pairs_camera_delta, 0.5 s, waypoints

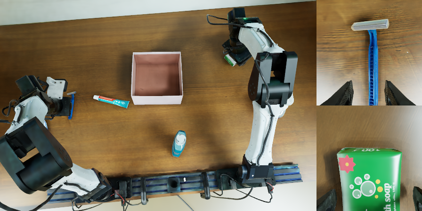R 338 -210 967, 31 18 93, 53 79 -32, 76. L -357 2 880, 2 0 100, 100 0 -2, 33. Camera 865, -1 -33 -94

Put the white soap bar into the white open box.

R: position x=-3 y=-4 z=-1 rotation rx=+0.6 ry=-0.8 rz=-0.7 grip=-15 | L: position x=+5 y=-3 z=+33 rotation rx=-0.4 ry=-0.5 rz=-0.1 grip=-1
